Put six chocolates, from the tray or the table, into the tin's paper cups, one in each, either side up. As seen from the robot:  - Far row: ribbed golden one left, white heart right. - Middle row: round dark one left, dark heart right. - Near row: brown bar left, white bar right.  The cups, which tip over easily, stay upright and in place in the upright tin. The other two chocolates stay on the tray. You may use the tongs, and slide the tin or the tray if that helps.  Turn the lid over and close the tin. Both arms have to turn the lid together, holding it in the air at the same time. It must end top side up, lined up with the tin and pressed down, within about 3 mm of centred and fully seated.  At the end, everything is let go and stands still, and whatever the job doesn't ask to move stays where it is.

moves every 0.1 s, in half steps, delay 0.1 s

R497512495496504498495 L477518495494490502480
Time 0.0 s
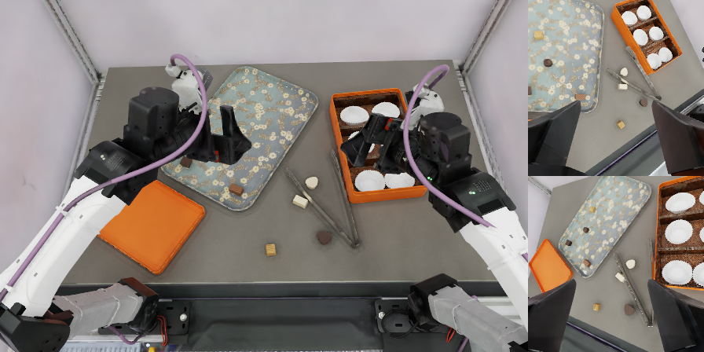C559 R545665366459546579587546518093 L479657361555548569584466457092

R494526492492508496495 L455536488490480503480
R494542487488514494486 L433552481483470504460
R491550484484518492489 L419554479483464504470
R497548485484522492492 L421544482485464503477
R498548487486524490489 L422548484483462504474
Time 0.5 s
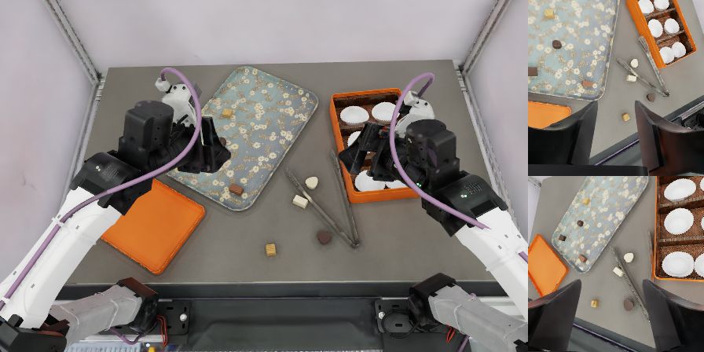C559 R543670364463552577589543514079 L471664358546555570588466469046

R501552487486526490489 L422554484481462504478
R502550489486526490492 L425554484482464503484
R504552488486528490489 L421556482481462504500
R504550488486528490490 L422554479483462504500
R504548488486526490492 L427550480483464504500
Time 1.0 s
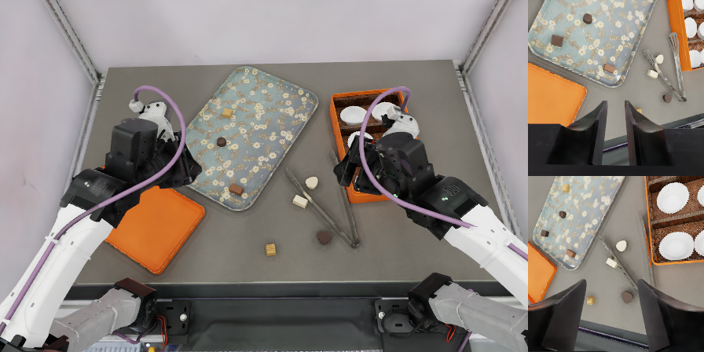C559 R541680360473561575592539501063 L458674354530563571594466492022

R504550488485528489493 L425554480482464505500
R504552488485528489494 L422554479482464505500
R504550485486526490495 L426554479482464505500
R504550485488526489500 L425556477482464505500
R506550484488528489500 L427556476482464505500
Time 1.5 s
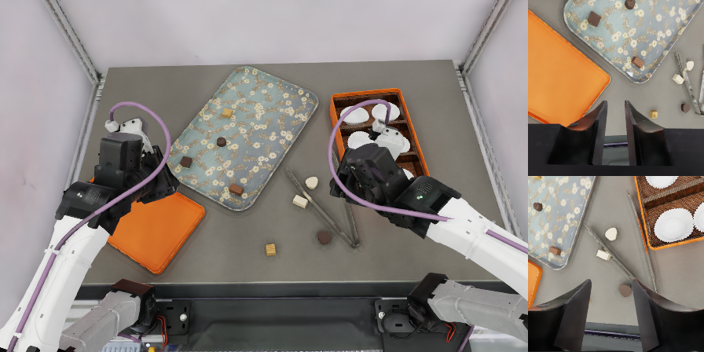C559 R539690357485570570594533488053 L445684351513572568594469515022

R503548483488526489500 L428552478483466504500
R505550482486526488500 L425554477482466505500
R505550482486528488500 L425554477482466505500
R506546484489526488500 L429552476482468505500
R504544485489526488500 L428556475480468507500
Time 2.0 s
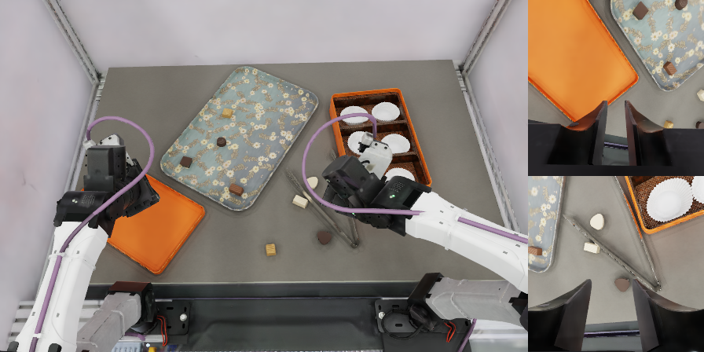C559 R537701354497577563593525474053 L432694347497579561588473539022

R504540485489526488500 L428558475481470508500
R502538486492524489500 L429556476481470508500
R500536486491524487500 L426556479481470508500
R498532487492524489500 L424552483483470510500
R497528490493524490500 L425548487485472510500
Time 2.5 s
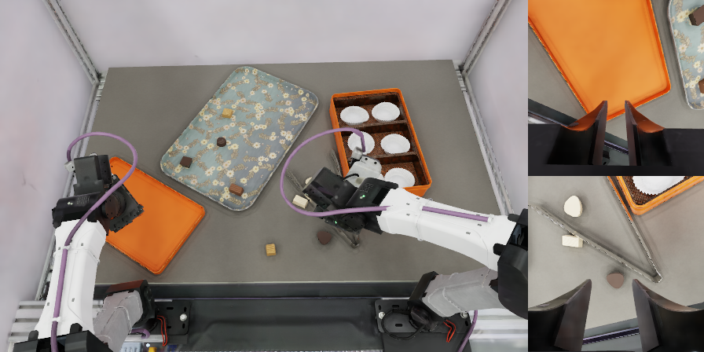C559 R537712349509584554591515462053 L420705342484586548578481560022

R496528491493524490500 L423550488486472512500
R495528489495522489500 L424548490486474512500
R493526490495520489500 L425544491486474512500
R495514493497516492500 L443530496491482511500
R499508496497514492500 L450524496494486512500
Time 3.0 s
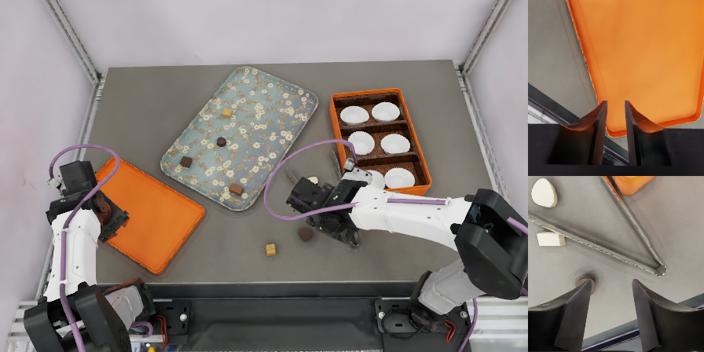C559 R536721346519587545587506451053 L408715338475591533565491575022

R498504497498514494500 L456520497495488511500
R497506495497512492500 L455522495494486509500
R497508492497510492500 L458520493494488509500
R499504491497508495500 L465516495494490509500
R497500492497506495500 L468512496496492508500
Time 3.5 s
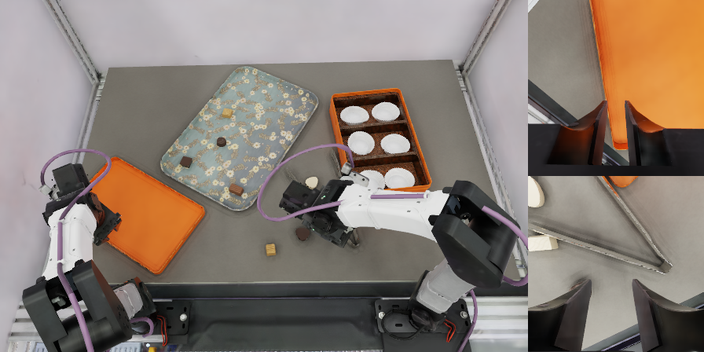C559 R535725346524588542584503445053 L403719337470592527559495581022

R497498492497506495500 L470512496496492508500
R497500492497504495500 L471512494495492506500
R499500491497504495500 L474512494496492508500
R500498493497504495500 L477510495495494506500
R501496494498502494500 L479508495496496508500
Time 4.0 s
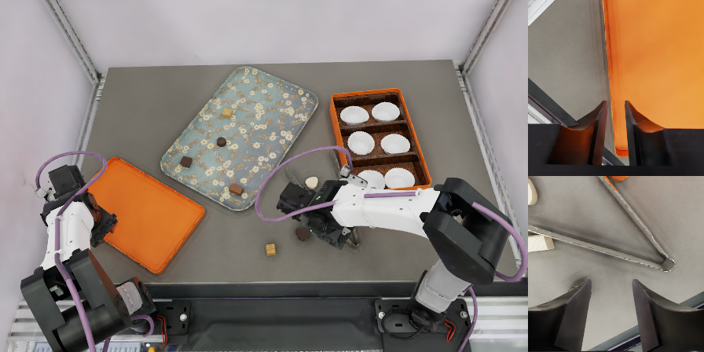C559 R534726345526588540582502443053 L400721337468592524555497583022

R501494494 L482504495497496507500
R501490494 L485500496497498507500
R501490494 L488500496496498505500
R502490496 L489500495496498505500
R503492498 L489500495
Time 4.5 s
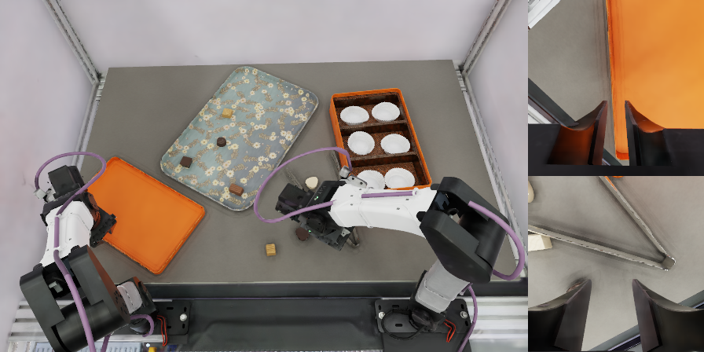C559 R534727344527588539582501443053 L399722337467592523554498584022

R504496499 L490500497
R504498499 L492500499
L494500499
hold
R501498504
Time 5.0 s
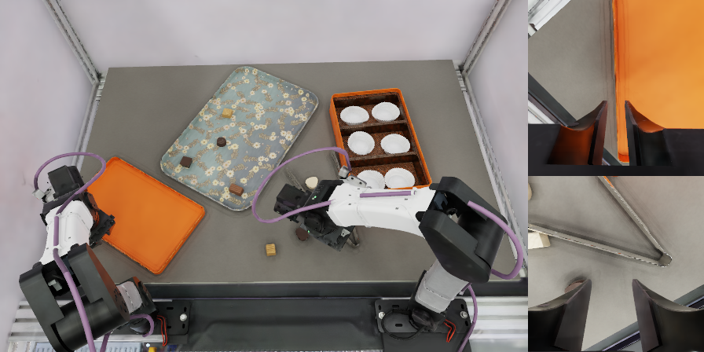C559 R534726344528588538582499442053 L397722336465591521554501584022

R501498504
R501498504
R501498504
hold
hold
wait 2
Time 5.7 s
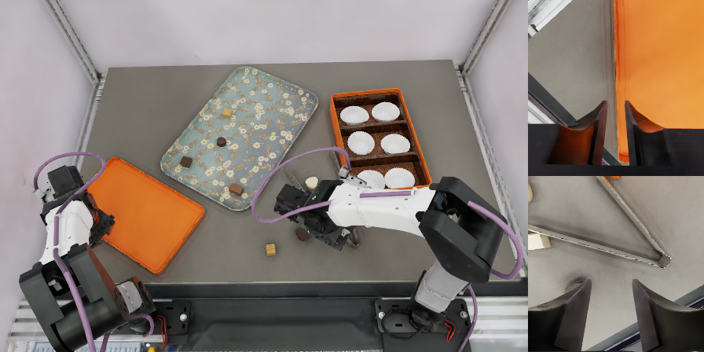C559 R535726344529588539582499442053 L397722336465591521554501584022

R483496504
R469494508
R469494508
R471502504
R480506499
R480506499
R480506499
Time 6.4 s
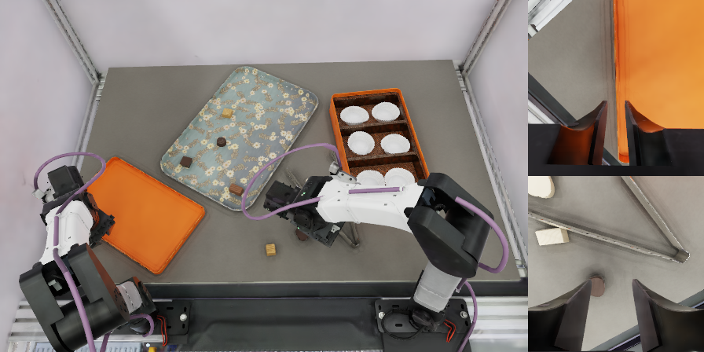C559 R528725346527588540582500443053 L397722336465591521554501584022

R483504500
R486504498
R486504498
R486506498
R490506497
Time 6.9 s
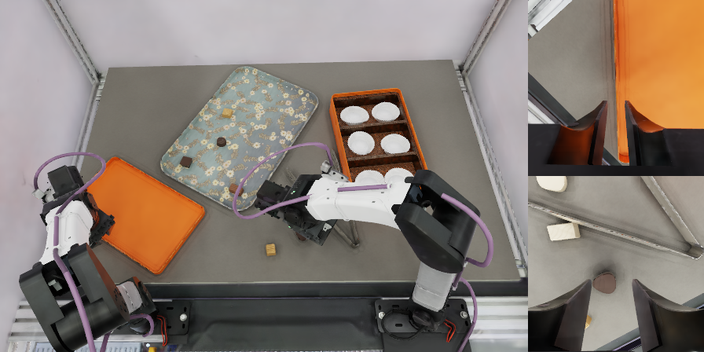C559 R524725347527588540582500443053 L397722336465591521554501584022

R498504497
R501504494
R504502495
R502502496
R502502496
R502502496
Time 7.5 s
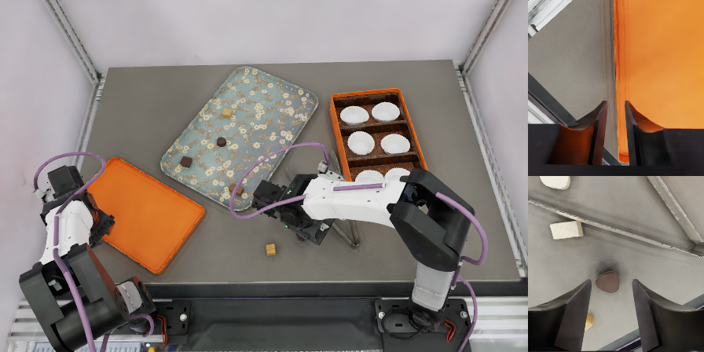C559 R523725347528588539582500443053 L397722336465591521554501584022

R502502496
R502502496
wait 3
R487502492
R474502487
R476512487
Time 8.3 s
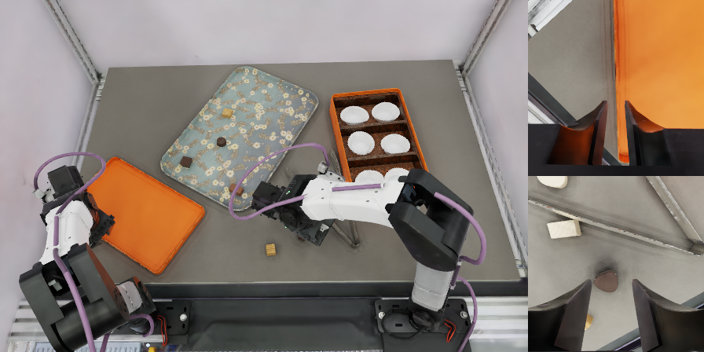C559 R523726347529588539582499443053 L397722336465591521554501584022

R485524493
R499532498
R501538502
R503538500
R506534498
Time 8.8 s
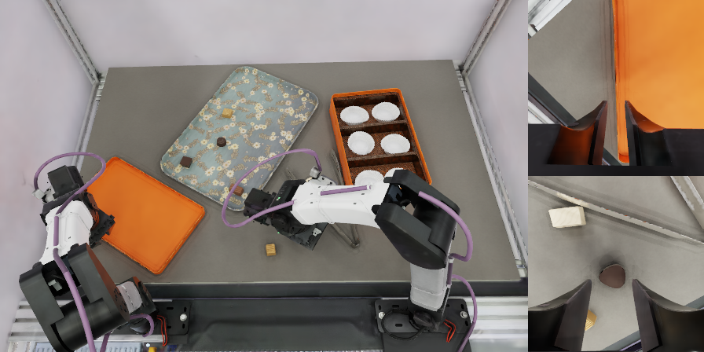C559 R520729345529587539582499443053 L397722336465591521554501584022

R506526501
R506520501
R506516501
R507514500
R509514499
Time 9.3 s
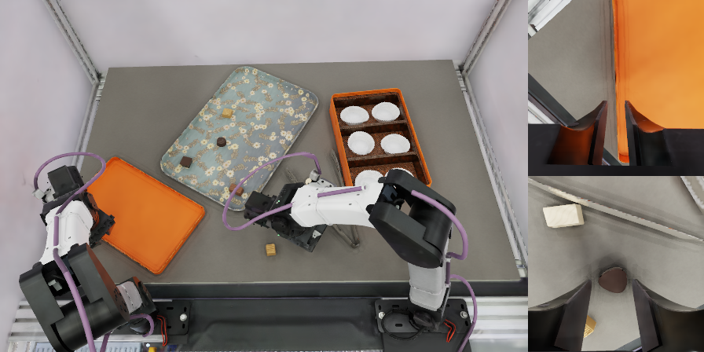C559 R519732346528587540582499443053 L397722336465591521554501584022

R509512499
R509512499
R509510499
R504506499498502501494
R503504500498502501494
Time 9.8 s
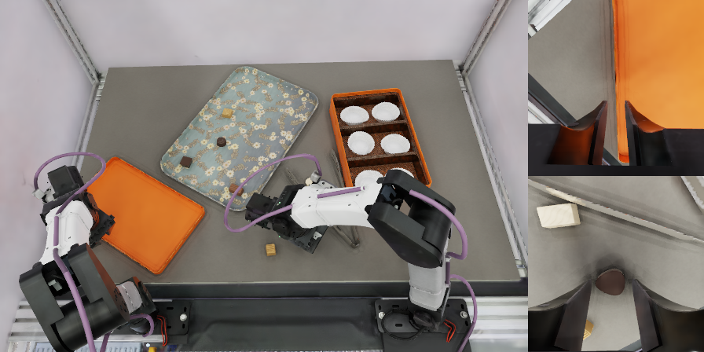C559 R520733345528587539582499443052 L397722336465591521554501584022

R500502500498502501488
R500500500498502501488
R499500498498500501488
R499500498498500501488
R499500498498500501488
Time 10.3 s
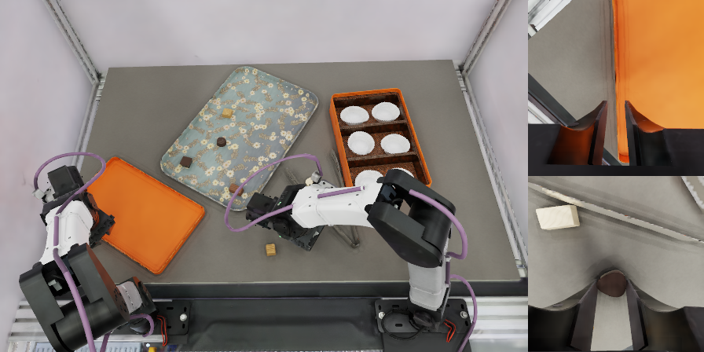C559 R520733345528587539582499443035 L397722336465591521554501584022

R500500497497500500488
R500500497498500501494
R500500497498500501494
R500478497497500500494
R500456497497500500504
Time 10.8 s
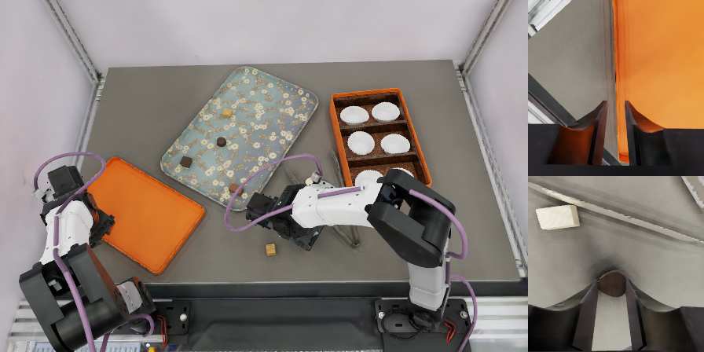C559 R520733345528588539582499443034 L397722336465591521554501584022

R499426498
R496400501
R493408505
R500430503505500504500
R507460500
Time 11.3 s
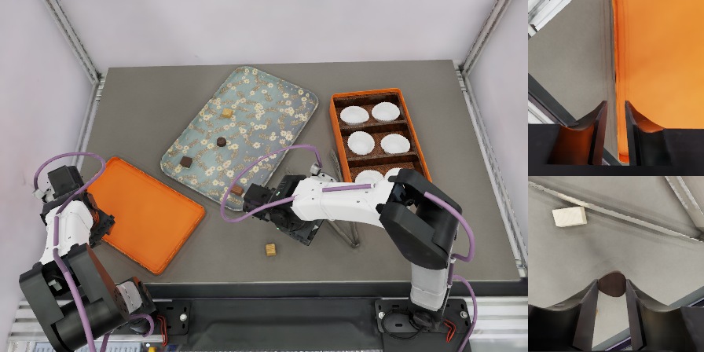C559 R519725345528588537582498442034 L397722336465591521554501584022

R504474499
R500476503
R498476504
R495478506505500504500
R493478507505500504500
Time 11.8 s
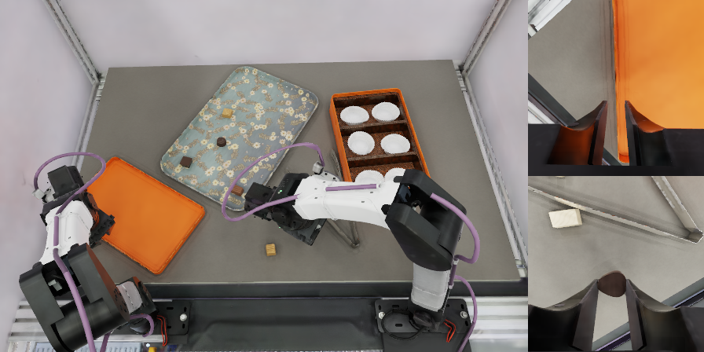C559 R521723344530588536581496442034 L397722336465591521554501584022

R493486507
R496494505
hold
hold
hold
R521492522502492499500
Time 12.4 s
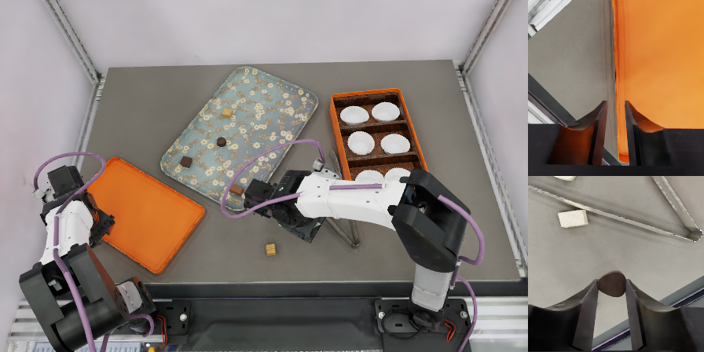C559 R520720345528588538581499442034 L397722336465591521554501584022

R542484542502488499500
R542484542502486499500
R555482550502482499500
R555488550500476497500
R561490555498472497500
